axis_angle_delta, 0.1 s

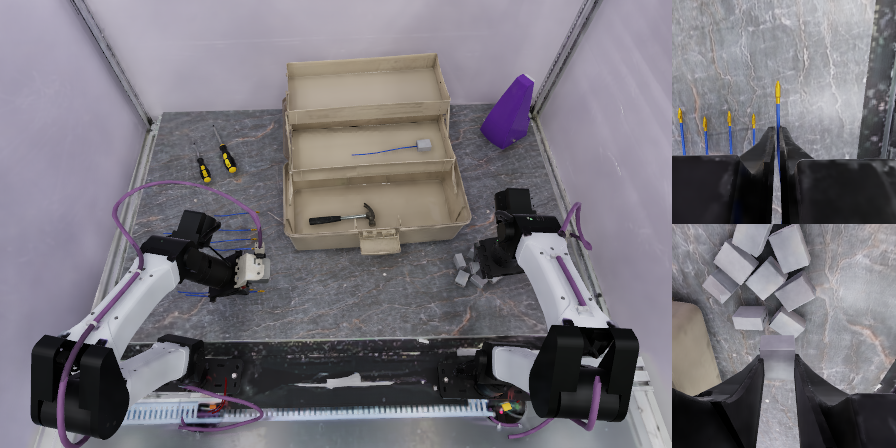R 225 -306 93, 21 -18 -96, -97 -13 -19, 24. L 167 204 79, 7 -61 -79, -100 -7 -4, 1. Camera -166 -18 943, 50 3 -86, 2 -100 -2

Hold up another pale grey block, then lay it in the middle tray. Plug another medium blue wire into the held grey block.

right position: -0.3 3.8 0.5; rotation: 0.59 -0.46 0.67 9.0; gripper: 0.0
left position: 0.4 -4.7 2.0; rotation: -0.38 0.68 0.62 13.4; gripper: 0.0
